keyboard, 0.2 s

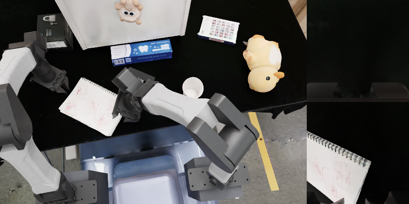R -131 801 212, -44 89 11, 87 45 -20, 40. L -336 814 325, -7 100 2, 45 1 89, 12. Camera 830, -2 95 32, 100 2 0

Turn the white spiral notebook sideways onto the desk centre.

R> a1 w1 x1 L> d2 x1
